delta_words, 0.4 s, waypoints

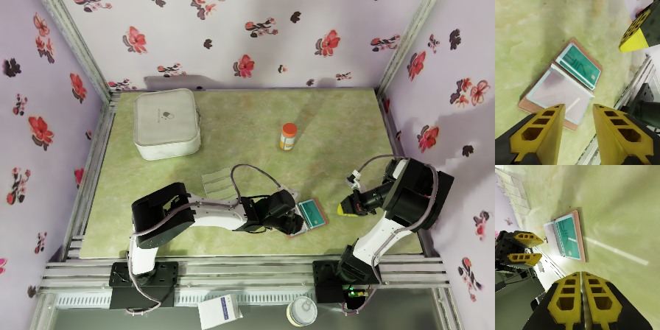R 308 918 355, -70 71 -10, 70 71 9, 0. L 150 921 326, 64 74 19, 70 -47 -54, 35. Camera 972, 0 87 50, 100 0 0

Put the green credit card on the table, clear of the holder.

R right 0 tipaway 0 L left 44 up 7 near 2 tipaway 22 cw 23 tipleft 1 open 1
